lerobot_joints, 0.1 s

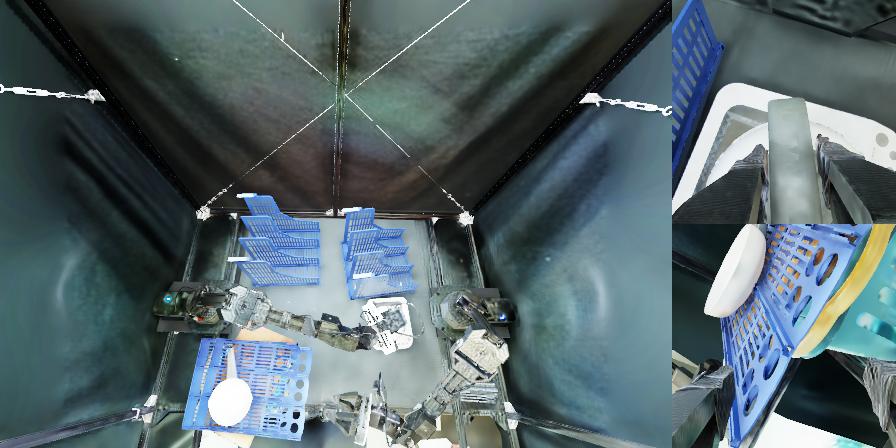R joints 52 30 6 81 -73 5, -296 5 184, 30 95 -7, 49 -21 -85, 53. L joints -14 39 -34 42 51 -57, -52 -194 181, 36 -70 -62, -90 -44 -3, 20. Camera -185 17 1139, 44 -1 -90, 2 -100 2
{"right_j1.pos": 52.5, "right_j2.pos": 29.6, "right_j3.pos": 6.1, "right_j4.pos": 81.1, "right_j5.pos": -72.7, "right_j6.pos": 5.3, "right_grip.pos": 75, "left_j1.pos": -14.1, "left_j2.pos": 39.2, "left_j3.pos": -34.4, "left_j4.pos": 41.7, "left_j5.pos": 50.6, "left_j6.pos": -56.7, "left_grip.pos": 28}

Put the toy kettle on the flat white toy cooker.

{"right_j1.pos": 52.5, "right_j2.pos": 29.6, "right_j3.pos": 6.1, "right_j4.pos": 81.1, "right_j5.pos": -72.7, "right_j6.pos": 5.3, "right_grip.pos": 74, "left_j1.pos": -12.9, "left_j2.pos": 39.1, "left_j3.pos": -36.9, "left_j4.pos": 42.7, "left_j5.pos": 51.0, "left_j6.pos": -57.8, "left_grip.pos": 0}
